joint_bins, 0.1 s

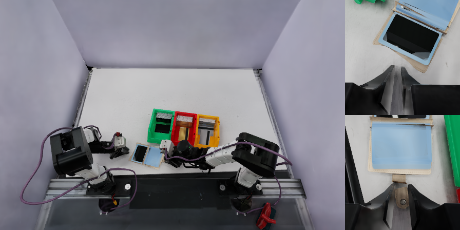R joints 64 94 28 29 -9 -6, 134 37 22, 20 79 -59, 97 -25 -1, 19. L joints 23 89 28 -46 59 110, 179 243 24, 19 -84 -50, -98 -22 0, 10. Camera -169 17 957, 52 -1 -86, 0 -100 1

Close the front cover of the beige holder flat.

127 124 126 131 127 128 24 128 128 128 128 128 128 25
